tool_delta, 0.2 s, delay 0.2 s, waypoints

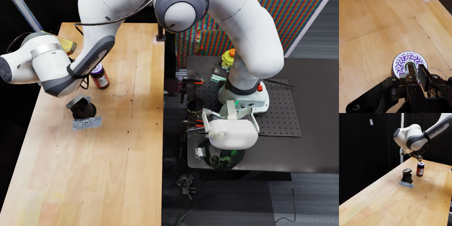R -334 710 585, 32 70 64, 91 -3 -42, 9. Camera 884, 0 89 46, 100 0 0

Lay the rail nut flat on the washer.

R510501522502498500491
